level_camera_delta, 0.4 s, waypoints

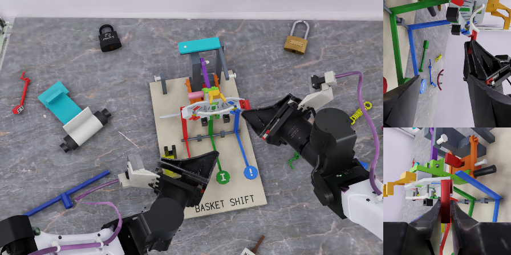R 116 695 358, -54 26 81, 63 76 18, 11. L 25 726 259, 35 20 92, 17 -97 15, 60. Camera 868, -1 91 42, 100 1 0

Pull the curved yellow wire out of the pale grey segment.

R504488502504502485489 L500500500500500500501
